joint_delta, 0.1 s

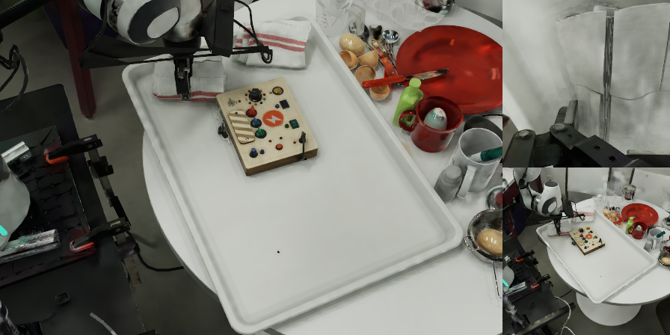R joints 16 25 4 -143 -5 169 -131, 434 176 25, 3 3 -100, -40 -91 -4, 84. Camera 201 -725 1060, 22 52 -83, 92 -39 0

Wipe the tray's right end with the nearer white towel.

R484519511514501495486460
